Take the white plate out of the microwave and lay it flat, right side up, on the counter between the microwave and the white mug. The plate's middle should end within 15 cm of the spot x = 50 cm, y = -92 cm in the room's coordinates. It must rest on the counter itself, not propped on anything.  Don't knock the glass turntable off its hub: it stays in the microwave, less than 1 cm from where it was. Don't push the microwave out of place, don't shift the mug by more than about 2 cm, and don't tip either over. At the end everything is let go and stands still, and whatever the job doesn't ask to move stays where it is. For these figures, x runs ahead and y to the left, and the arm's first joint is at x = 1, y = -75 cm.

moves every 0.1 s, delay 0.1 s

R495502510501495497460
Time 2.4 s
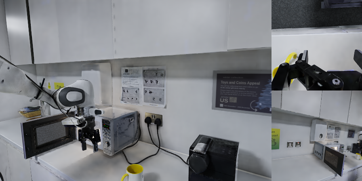C508 R444603438510597480422520560087e347513377

R490505520501490494460
R483508531502484491460
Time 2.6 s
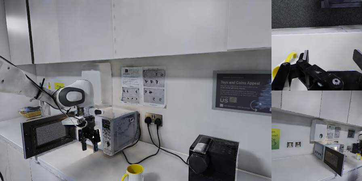C508 R443604441513597481420521557069e347513377

R477509536502480489460
R480505526502484490460
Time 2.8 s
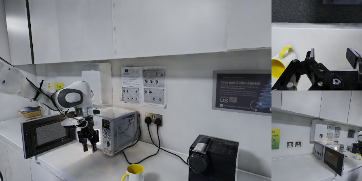C508 R441606446517597483417524551054e346513377

R480504525503484490467
R480504527504483488477
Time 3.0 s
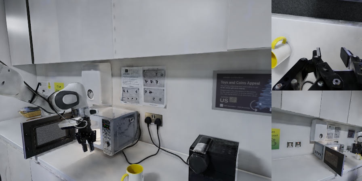C508 R438607452524596486414528543028e344513376

R484503521503485490488
R480504524503484490500
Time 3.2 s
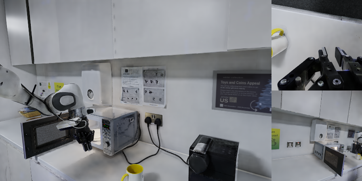C508 R436608456528595488412531537020e343514375

R479504528503482489500
R483503523503485490500
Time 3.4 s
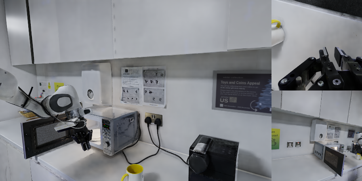C508 R433609461535594493411535529021e342514374

R481504526503484490500
R480505529504483489500
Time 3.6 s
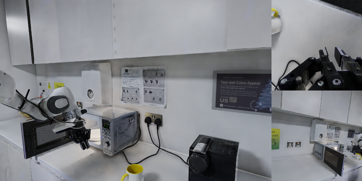C508 R431610465538593496410538524021e342514374

R483503523503486490500
R481504526503485490500
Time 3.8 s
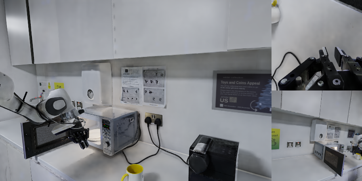C508 R428611470542591501411542516021e341514374

R480504530504484489500
R483503524504487490500
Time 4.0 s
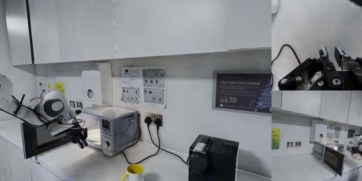C508 R425612475547588507412547508021e341514374

R481505527504486490500
R479506531504484489500
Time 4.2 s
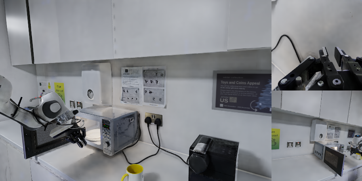C508 R423613478550586510413550504021e340514374

R483505526503487492500
R482508529503486491500
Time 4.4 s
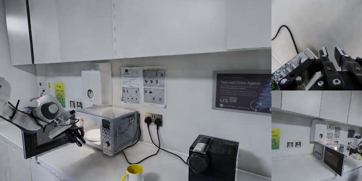C508 R419614484554583517417555496021e340514375

R483508533503484490500
R487508527503487492500
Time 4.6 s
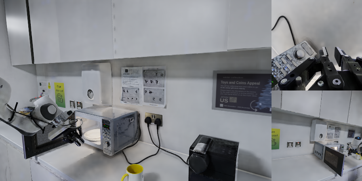C508 R417614488556580522420559491021e340514377

R485510529503486492500
R484509533503484491500
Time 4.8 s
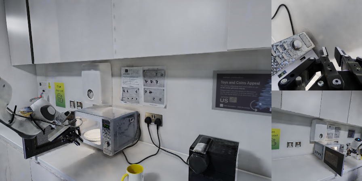C508 R414615492557578527423562486021e340514380

R488507528503487493500
R486507532503486492500
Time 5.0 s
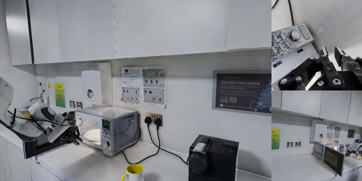C508 R411617497559574534428567479021e340513383

R485506538503484491500
R488504534503487493500
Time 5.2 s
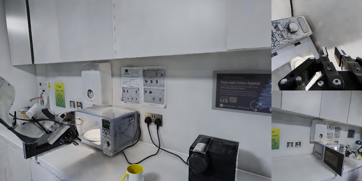C508 R409618500560571538433570475021e340513385

R486506537503486493500
R484506541504484492500
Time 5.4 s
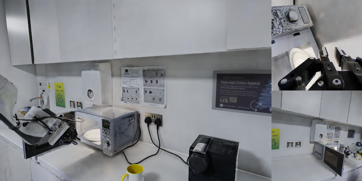C508 R407619504560568542438573470021e341513389

R487505536504487494500
R485506538504486494500
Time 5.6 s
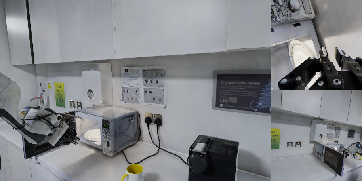C508 R404620509559564549445576467021e343513392

R486505539503486494500
R488504536503487494500
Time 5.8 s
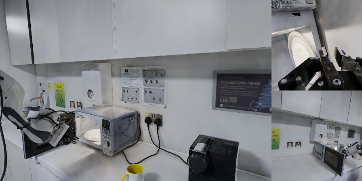C508 R401621513557562554450578463021e345513395

R490504534503489494500
R491503531503490494500
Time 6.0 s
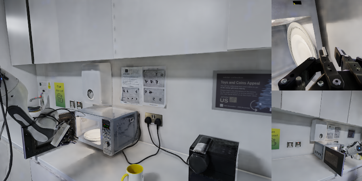C508 R399622518555560559456580460021e348513398

R491502528503491494500
R492501525503493495500
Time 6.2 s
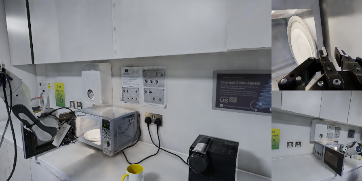C508 R398623521553558561460581458021e350513400

R493500521503495496500
R494499518503495497500
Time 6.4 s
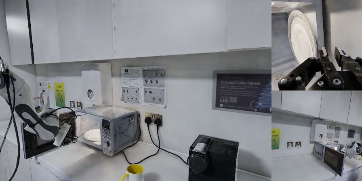C508 R397624523553557563462582457021e352514401

R495499517503496497500
R495499516503496497500
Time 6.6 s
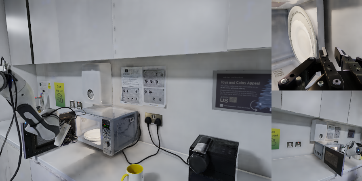C508 R396624524552557564464582456021e353514402

R495499516503496497500
R495499515503496497500
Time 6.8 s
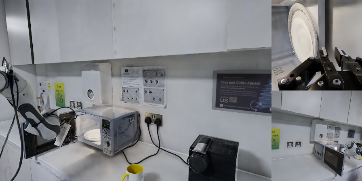C508 R395624526551556565466583456021e353514403

R497498512503498498500
R498497510503499499500
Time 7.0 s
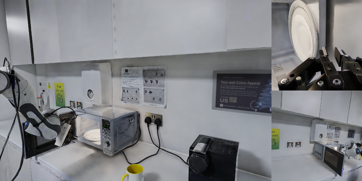C508 R395625527550555566467583456021e354514404

R499496508503500499500
R499496507503500499500
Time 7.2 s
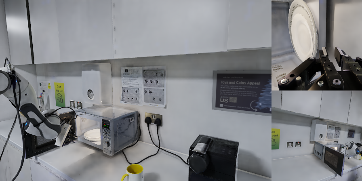C508 R395625527550555567467583456021e354514404

R499496506503500499500
R499496506
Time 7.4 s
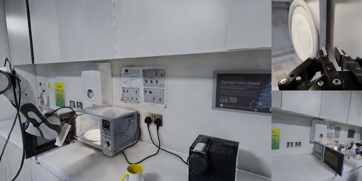C508 R395624527550555567468584456021e354514404

R499497505
R500498504
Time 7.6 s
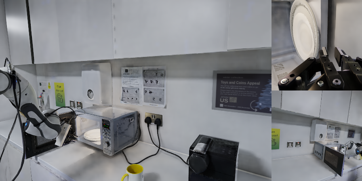C508 R395624528551553568468585458021e354514405

R500499502
hold
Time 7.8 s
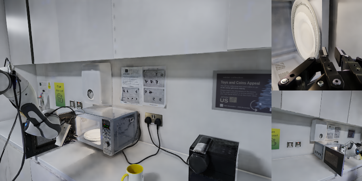C508 R395624529551553568468585458021e354514405

hold
hold
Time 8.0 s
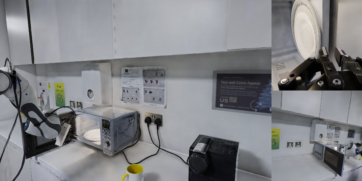C508 R395624529551553568468585458021e355514405

hold
R504503508
R508506517
R513510528
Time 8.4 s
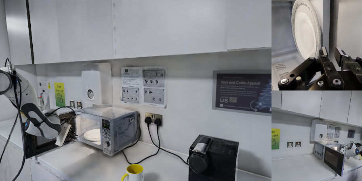C508 R396623531551552568468585459021e356515406

R516514536
R518517540
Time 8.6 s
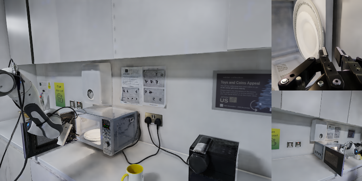C508 R397624534552551569468586460021e359516409

R520518542497498500500
R519516538497498500500
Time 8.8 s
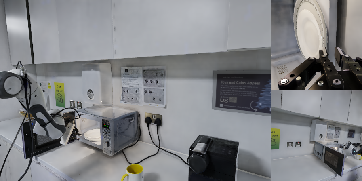C508 R400626541551552569467586460021e365518415

R519513533497498500500
R517510526497498499500
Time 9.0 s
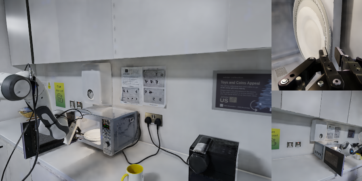C508 R402628546551552569467585460021e370520418

R515506522498498499500
R514503518
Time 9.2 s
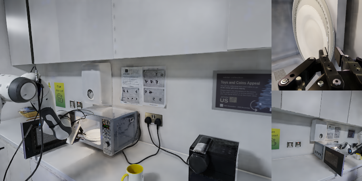C508 R404629549550552569467585460021e372522421

R514502517
R514503516498499498500
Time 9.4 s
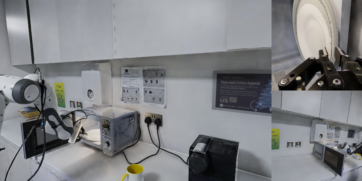C508 R406629551550552569467585460021e374523422

R513504515497499498500
R510504511497499499500
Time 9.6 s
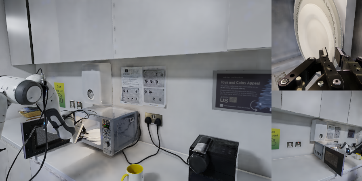C508 R407629553550552569467585460021e375524423

R509504510
R509504508
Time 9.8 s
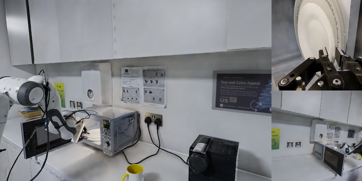C508 R408630555550552569467585460021e376525424

R509505508
R507505506
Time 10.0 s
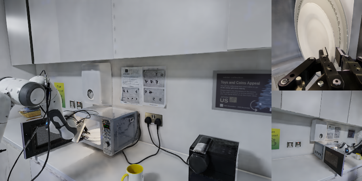C508 R409630556550552569467585460021e377526425

R507505506
R508505506
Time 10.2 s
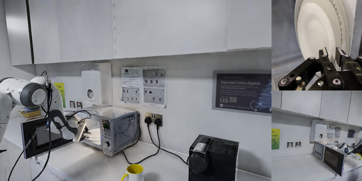C508 R410630557550552569467585460021e378526426

R508505506
R507504504
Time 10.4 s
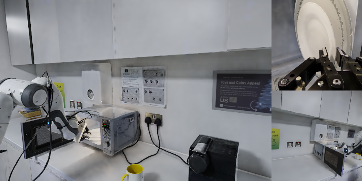C508 R410631558550552569467585460021e379527426

R505503502
R504502500
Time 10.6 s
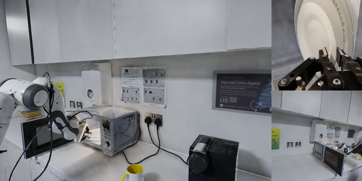C508 R411631558550552569467585460021e379527427

R503501499497499499500
R502501499
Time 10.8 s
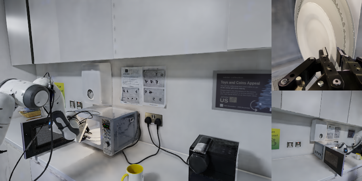C508 R411631558551552569468585459021e379528427

hold
hold
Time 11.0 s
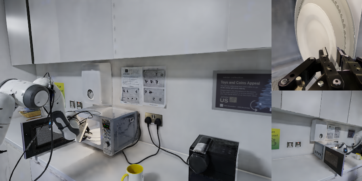C508 R412631558551553568469585458021e379528427

hold
hold
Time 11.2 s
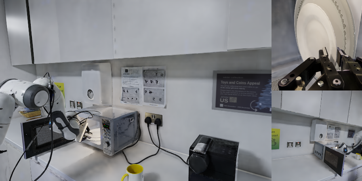C508 R412631558551553568468585457021e379528427

hold
hold
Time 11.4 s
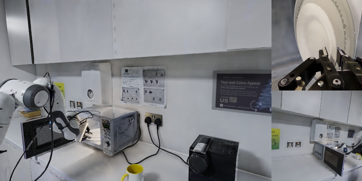C508 R412631558550553568468585457021e379528427

hold
R499500499500500500479
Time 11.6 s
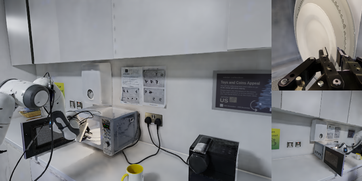C508 R412631558550553568468585457021e379528427

R499500499500500500479
R500500499500500500483
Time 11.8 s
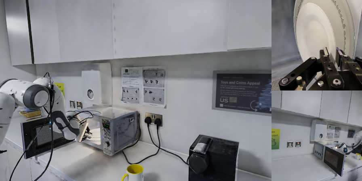C508 R411632558550554568468584457007e379528427

R501499499501500499493
R501499499501500499494
